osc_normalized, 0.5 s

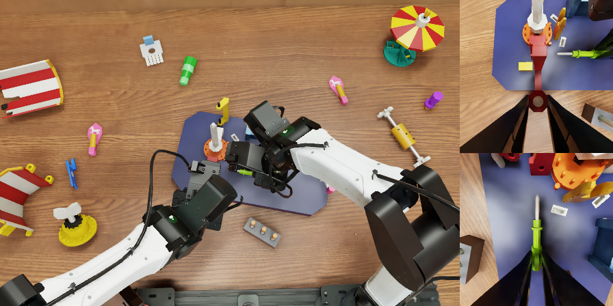R 274 -41 41, 4 16 -99, 98 -20 0, 14. L 217 89 60, 49 -10 -87, -21 -98 -1, 27. Camera 30 36 886, 33 -1 -94, -2 -100 0

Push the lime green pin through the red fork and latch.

[0.006, -0.004, 0.005, 0.112, -0.021, 0.019, 0.35, 0.000, 0.000, 0.000, 0.000, 0.000, 0.000, 1.00]
